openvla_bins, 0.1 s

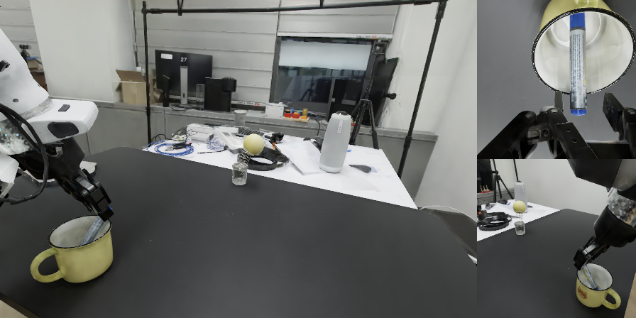R -267 97 443, 14 76 63, -84 -25 48, 46. Camera 370, 6 -94 -34

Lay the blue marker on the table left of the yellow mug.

128 128 128 128 128 128 133
